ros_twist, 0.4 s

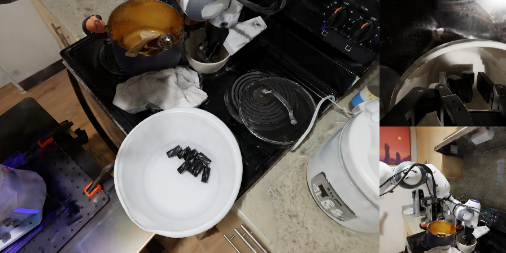R 668 -95 43, 2 11 -99, -99 11 -1, 40. Camera 187 -409 660, 35 29 -89, 65 -76 0

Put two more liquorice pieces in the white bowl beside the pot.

twist: {linear: {x: 0.000, y: 0.001, z: 0.000}, angular: {x: 0.00, y: 0.00, z: 0.00}}
gripper: {position: 0.042}
